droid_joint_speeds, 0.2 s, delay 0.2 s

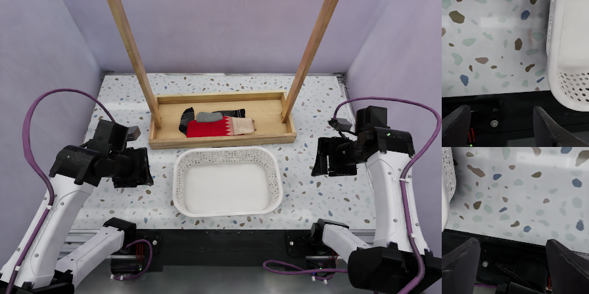R joints -12 63 65 -76 -16 -11, 181 -296 182, 31 21 -93, 6 -98 -20, 50. L joints -16 53 61 -75 4 -22, 147 238 182, 35 -17 -92, 6 -98 20, 48. Camera -112 11 859, 48 0 -88, 0 -100 0

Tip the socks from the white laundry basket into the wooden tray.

done
